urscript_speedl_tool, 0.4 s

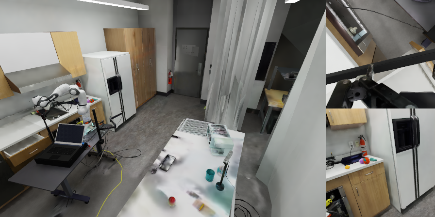R -1665 1157 1835, 2 100 2, 49 1 -87, 88. Camera 1543, 0 48 88, 100 0 0

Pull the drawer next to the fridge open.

speedl(in_tool([0.074, -0.093, -0.005, -0.02, -0.01, 0.32]), a=5)
rq_move(1)
